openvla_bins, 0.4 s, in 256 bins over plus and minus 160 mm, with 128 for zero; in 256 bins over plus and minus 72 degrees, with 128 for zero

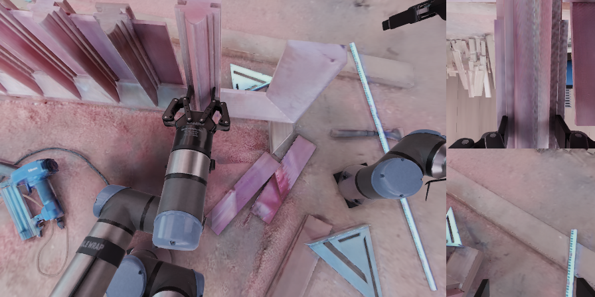R 440 -321 572, -17 -20 97, 93 -35 9, 87. L -47 -127 513, 9 -87 49, -100 -9 2, 50. Camera 891, 0 -25 -97

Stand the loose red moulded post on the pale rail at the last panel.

128 128 128 128 128 128 254 114 66 133 143 128 129 31
